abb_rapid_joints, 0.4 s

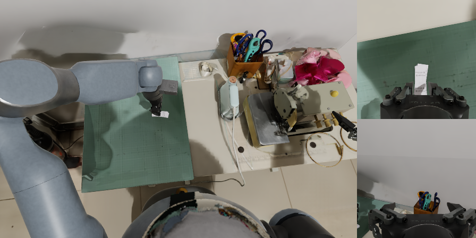R joints -122 55 121 121 66 -34 -56, 292 -453 383, 89 37 -26, 37 -93 -2, 103. L joints 126 77 -69 -89 -63 29 40, 471 56 33, -1 -4 -100, -98 21 0, 31. Camera 113 15 893, 34 -4 -94, -12 -99 0
T_ROB_R: MoveAbsJ [-122.0,55.2,121.1,120.5,65.9,-34.5,-55.5], vmax, fine, tool0;
T_ROB_R: g_MoveTo 103.2;
T_ROB_L: MoveAbsJ [125.6,76.8,-69.0,-89.4,-63.4,29.4,39.7], vmax, fine, tool0;
T_ROB_L: g_MoveTo 31.0;

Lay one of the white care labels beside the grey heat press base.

T_ROB_L: MoveAbsJ [126.5,77.1,-68.9,-89.1,-63.4,29.4,39.0], vmax, fine, tool0;
T_ROB_L: g_MoveTo 17.5;
